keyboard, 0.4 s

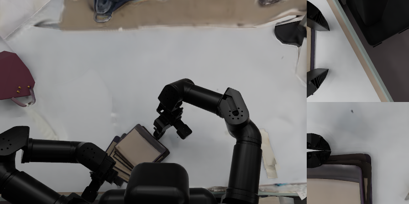R -1 1185 402, -25 94 -22, -70 -33 -63, 0. L -209 1199 207, 0 100 0, -87 0 50, 76. Camera 1198, -2 90 44, 100 2 0

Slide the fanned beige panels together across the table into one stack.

L> x1
